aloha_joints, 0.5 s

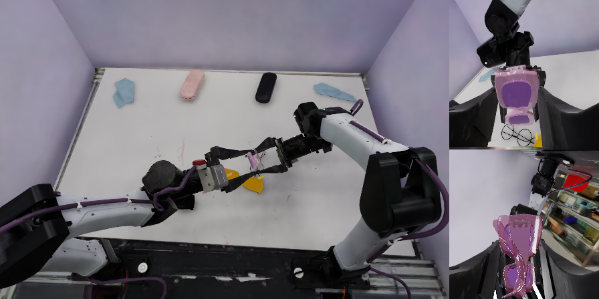R joints 11 102 70 -63 -64 62, 251 -84 179, -22 87 -44, -86 -38 -34, 46. L joints -53 85 32 68 20 14, 219 -69 250, 27 -93 24, -88 -34 -32, 47. Camera -46 -12 778, 49 1 -87, 3 -100 0
[-0.934, 1.487, 0.554, 1.194, 0.346, 0.245, 0.55, 0.194, 1.786, 1.221, -1.097, -1.109, 1.080, 0.54]

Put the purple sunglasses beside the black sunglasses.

[-0.931, 1.489, 0.556, 1.186, 0.350, 0.252, 0.02, 0.198, 1.785, 1.224, -1.094, -1.100, 1.090, 0.80]
